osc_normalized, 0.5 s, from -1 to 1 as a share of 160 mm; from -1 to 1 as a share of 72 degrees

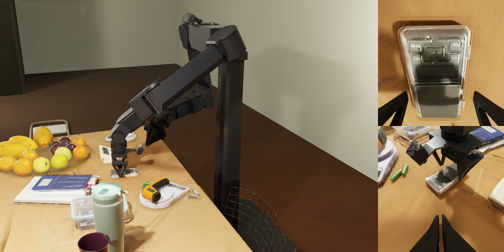R 421 12 97, 64 59 -49, 67 -74 0, 3. L 571 100 26, 1 0 -100, 15 99 0, 80. Base. Camera 833 1705 817, -32 -88 -34, -94 34 0

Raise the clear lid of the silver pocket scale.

[0.000, 0.000, 0.000, 0.000, 0.000, 0.000, 0.92, -0.004, -0.016, 0.001, -0.003, 0.002, -0.005, -0.49, 0.000, 0.000, 0.000]
